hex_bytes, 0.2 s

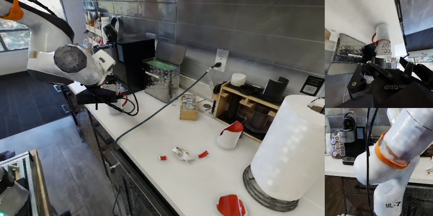R -256 317 669, -10 58 81, -99 0 -12, 88. Camera 534, 0 56 83, 100 -1 0

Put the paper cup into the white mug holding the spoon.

7FC7FD7FF800800800008
